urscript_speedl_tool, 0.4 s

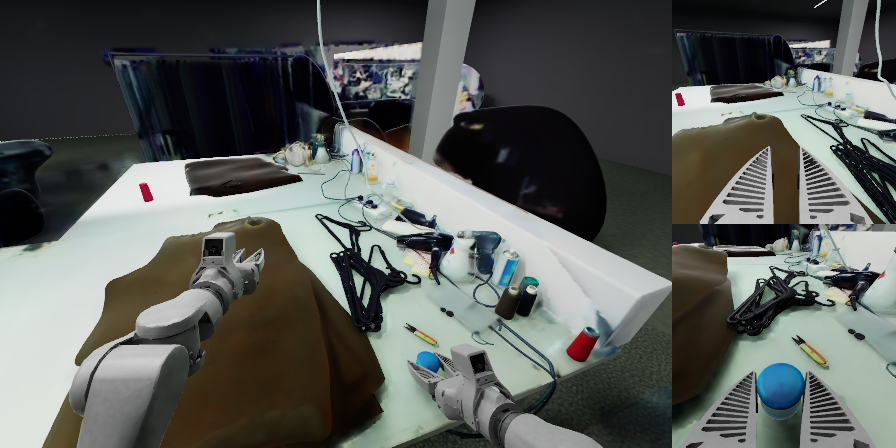R 211 606 394, -22 56 80, 96 -1 27, 62. L -209 399 543, -1 31 95, 100 0 1, 34. Base. Camera 649, 0 50 87, 100 0 0

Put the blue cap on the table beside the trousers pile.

speedl(in_tool([-0.031, -0.049, -0.014, 0.12, -0.05, -0.06]), a=5) # right
rq_move(162) # right
speedl(in_tool([0.000, 0.000, 0.000, 0.00, 0.00, 0.00]), a=5) # left
rq_move(180) # left
set_base([0.000, 0.000, 0.000])
